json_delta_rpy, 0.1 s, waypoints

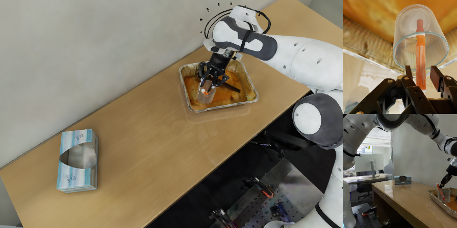R 625 -182 118, -10 48 -87, -98 -20 0, 36. Camera 280 311 974, 35 -30 -89, -64 -77 1

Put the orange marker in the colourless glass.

{"arm": {"position": {"x": 3.9, "y": -3.2, "z": 15.0}, "rotation": {"roll": 0.1, "pitch": 0.4, "yaw": -0.1}, "grip": 0.42}}
